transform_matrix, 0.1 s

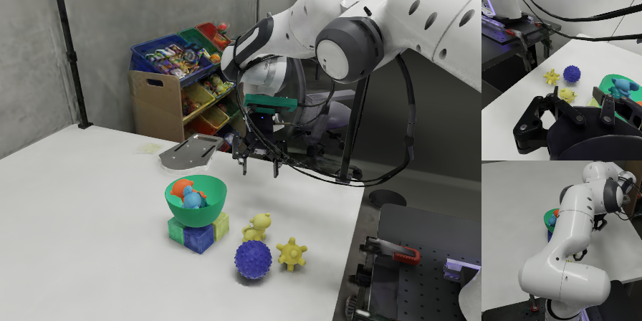R 492 -242 165, -32 79 -52, 88 45 15, 76. Camera 242 506 644, 33 -81 -49, -93 -38 0
matrix: -0.354 0.879 -0.320 0.492 0.411 0.453 0.791 -0.242 0.840 0.148 -0.522 0.165; gripper: 0.076

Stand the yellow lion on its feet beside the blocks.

done
